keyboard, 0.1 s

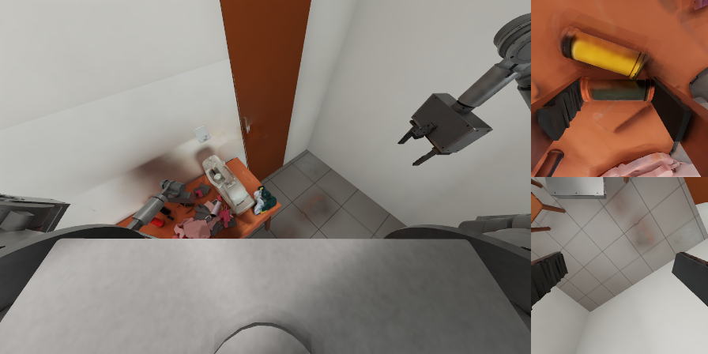R 525 405 365, 1 100 -1, 0 1 100, 96. L -559 1022 405, 0 100 0, 100 0 -2, 57. Base. Camera 1038, 0 85 53, 100 0 0

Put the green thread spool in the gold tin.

L> d1 r12 x7
